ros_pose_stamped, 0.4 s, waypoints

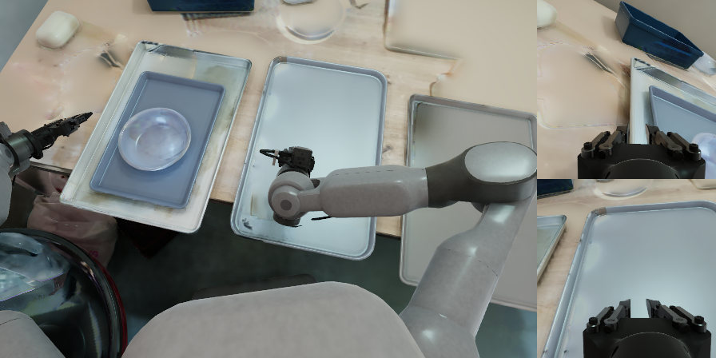R 542 -181 75, 70 -19 -69, -31 -95 -5, 25. L 743 421 72, 72 -54 -44, -32 -82 48, 26. Camera 101 -40 926, 39 -5 -92, -13 -99 0
right_pose: {position: {x: 0.5424, y: -0.1808, z: 0.0753}, orientation: {x: 0.905, y: -0.157, z: 0.393, w: 0.039}}
right_gripper: {position: 0.0246}
left_pose: {position: {x: 0.7427, y: 0.4214, z: 0.0722}, orientation: {x: 0.847, y: -0.034, z: 0.439, w: 0.299}}
left_gripper: {position: 0.0257}

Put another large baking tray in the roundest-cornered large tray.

right_pose: {position: {x: 0.5093, y: -0.3003, z: 0.0722}, orientation: {x: 0.901, y: -0.123, z: 0.396, w: 0.125}}
right_gripper: {position: 0.0252}
left_pose: {position: {x: 0.7419, y: 0.4260, z: 0.0691}, orientation: {x: 0.849, y: -0.032, z: 0.438, w: 0.294}}
left_gripper: {position: 0.0252}
